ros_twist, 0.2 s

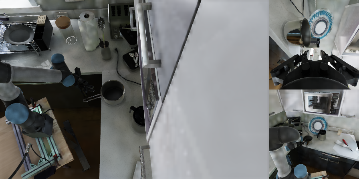R 432 165 169, 87 -47 -16, 14 -8 99, 45. Camera 686 -410 1238, 3 45 -89, 100 -7 0

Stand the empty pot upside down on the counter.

twist: {linear: {x: -0.032, y: 0.023, z: -0.097}, angular: {x: -0.20, y: 0.03, z: -0.07}}
gripper: {position: 0.045}
